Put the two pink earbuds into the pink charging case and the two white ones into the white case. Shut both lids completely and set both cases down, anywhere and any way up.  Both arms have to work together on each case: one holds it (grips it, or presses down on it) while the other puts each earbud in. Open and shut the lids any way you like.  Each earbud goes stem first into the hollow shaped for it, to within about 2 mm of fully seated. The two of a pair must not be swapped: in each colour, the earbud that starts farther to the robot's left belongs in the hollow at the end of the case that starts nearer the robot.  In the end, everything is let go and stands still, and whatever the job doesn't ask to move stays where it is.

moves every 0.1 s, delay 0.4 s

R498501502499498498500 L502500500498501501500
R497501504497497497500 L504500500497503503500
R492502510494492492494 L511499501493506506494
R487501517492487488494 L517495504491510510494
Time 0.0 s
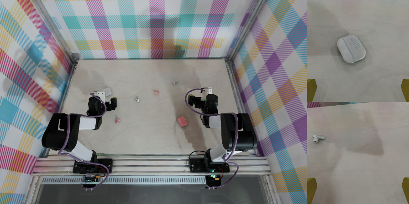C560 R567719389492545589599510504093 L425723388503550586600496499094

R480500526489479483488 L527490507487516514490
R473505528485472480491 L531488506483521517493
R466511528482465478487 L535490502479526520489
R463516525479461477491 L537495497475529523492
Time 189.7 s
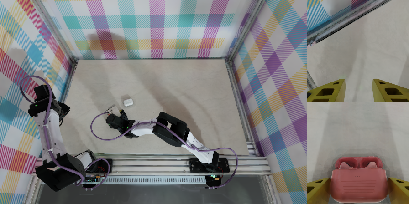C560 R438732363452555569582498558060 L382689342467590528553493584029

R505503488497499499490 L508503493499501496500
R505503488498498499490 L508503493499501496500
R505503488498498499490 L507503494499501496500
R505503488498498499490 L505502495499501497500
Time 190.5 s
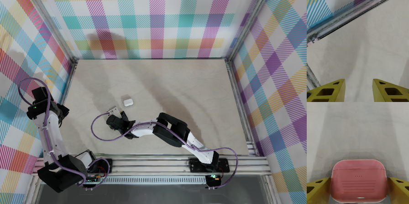C560 R439733361452557567581499558060 L383689340470591528554492584029

R502502499
R501502499
R501502500
R501502500
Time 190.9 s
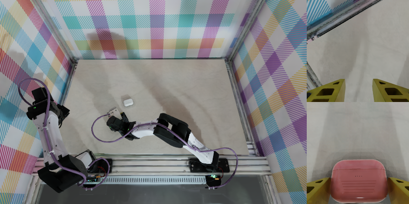C560 R439733359451557566581500559060 L383690340471592527554492584029

R501502500
hold
R501502500
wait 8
R501502500500500499514
R501502500500500499508
R501501500500500499507
R497497501
R497496502
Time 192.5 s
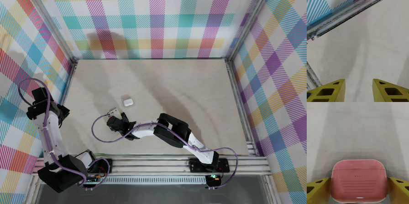C560 R439733359451557566581500559060 L383690340471592527554492584029

R497496502
R497496502
R497496502501501502508
R497496502501501502508
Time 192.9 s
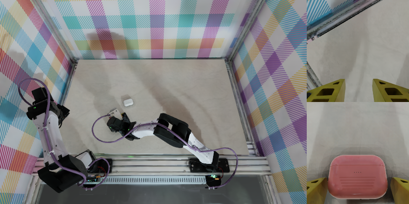C560 R440734359452559565580499559068 L383690340471592527554492584029

R498497502501501502505
R498496502
R498496502
R497497502
R499494500
R500491499
